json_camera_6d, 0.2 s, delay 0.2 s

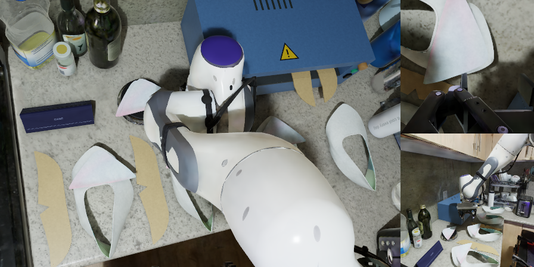R -10 -25 917, -13 32 94, -55 -81 20, 64. Camera 953, 22 -27 -94
{"arm": {"position": [-0.010, -0.025, 0.917], "rotation": [-0.826, 0.487, -0.283, -0.548, -0.812, 0.201], "gripper": 0.064}}

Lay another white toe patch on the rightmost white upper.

{"arm": {"position": [-0.054, -0.078, 0.938], "rotation": [-0.973, 0.166, -0.158, -0.205, -0.940, 0.273], "gripper": 0.064}}
